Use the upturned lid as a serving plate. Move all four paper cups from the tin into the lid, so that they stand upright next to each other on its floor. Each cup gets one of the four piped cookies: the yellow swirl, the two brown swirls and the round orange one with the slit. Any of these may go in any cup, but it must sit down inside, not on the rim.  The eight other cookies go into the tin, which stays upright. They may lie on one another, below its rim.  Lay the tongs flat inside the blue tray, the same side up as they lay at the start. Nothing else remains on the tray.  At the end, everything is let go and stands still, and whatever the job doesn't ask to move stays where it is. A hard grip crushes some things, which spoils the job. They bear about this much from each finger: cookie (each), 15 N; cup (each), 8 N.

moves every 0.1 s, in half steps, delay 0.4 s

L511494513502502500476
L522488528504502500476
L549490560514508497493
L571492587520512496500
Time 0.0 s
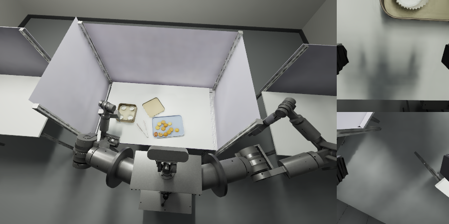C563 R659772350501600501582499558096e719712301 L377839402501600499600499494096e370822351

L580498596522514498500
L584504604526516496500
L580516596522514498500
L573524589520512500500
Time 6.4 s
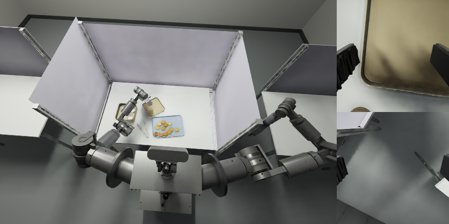C563 R659772350501600501582499558096e719712301 L449842453524596517559500419073e396803375

L397510464500524500500
L420514472502518500500
L457518485500510500500
L488522497
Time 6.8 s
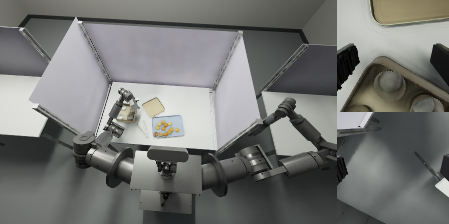C563 R659772350501600501582499558096e719712301 L421841442528596510536499407073e376809371

L500512498
hold
hold
hold
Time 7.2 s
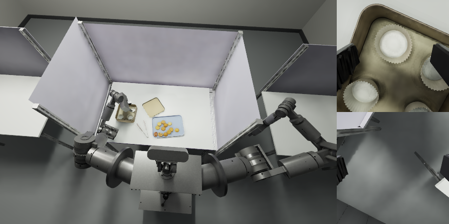C563 R659772350501600501582499558096e719712301 L411845439529595508529499404073e365811367

L494502500500502500490
L488504499500502500490
L496512500
L504522502
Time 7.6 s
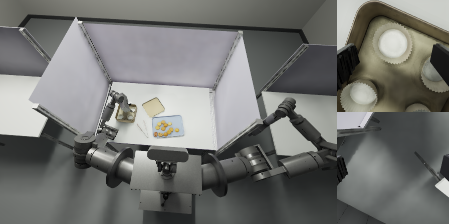C563 R659772350501600501582499558096e719712301 L411845438528596508529499404073e365812366

L510530503
L517534507
L516540505
L514544501
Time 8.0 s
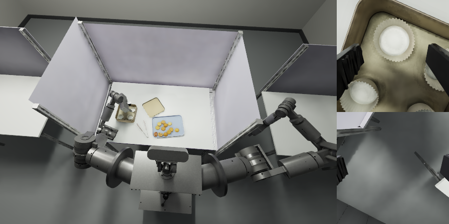C563 R659772350501600501582499558096e719712301 L410849439529595508528500404064e365812365

L508524499500500500491
L502506498500500500491
L500500500
hold
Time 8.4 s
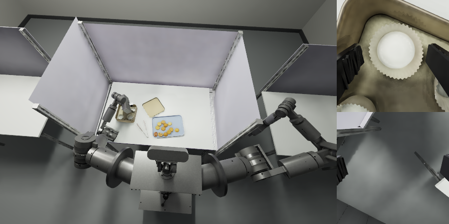C563 R659772350501600501582499558096e719712301 L413856440529595508528500404064e366813364

L496488498
L492476497
L481454493
L473434490
L480448496
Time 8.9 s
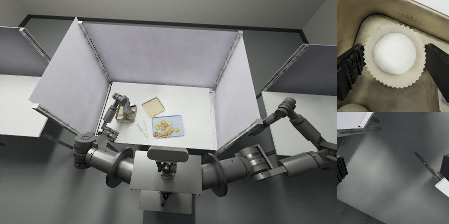C563 R659772350501600501582499558096e719712301 L413856440529596508528500404058e366814364

L488466499
L494484498
hold
hold
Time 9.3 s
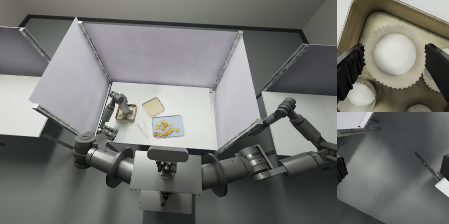C563 R659772350501600501582499558096e719712301 L409845438529596508528500404057e364812365

hold
hold
L500490502
L500480502
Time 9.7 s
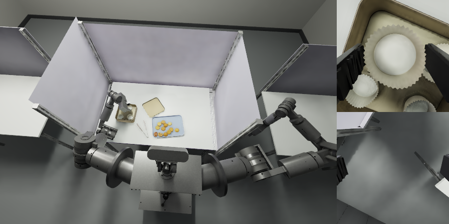C563 R659772350501600501582499558096e719712301 L408843438529595508528500404057e364811367

L531480514500490500500
L562486525500482500500
L593492535500478500500
L616494541500472500500
L626500542500472500500
L626504542500472500500
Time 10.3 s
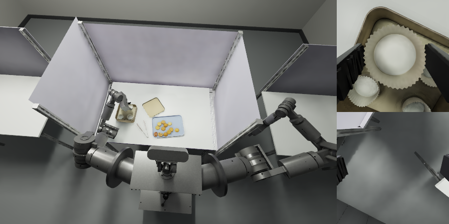C563 R659772350501600501582499558096e719712301 L414840441528596510535499406057e371809370

L622512543500472500500
L622518543500472500500
L613536539500476500500
L599552538500480500500
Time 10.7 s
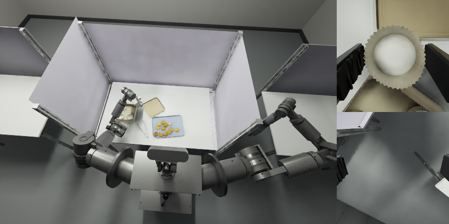C563 R659772350501600501582499558096e719712301 L440840451524596516556500417057e390805374

L560556523500488500500
L527554514
L511538507
L502520502
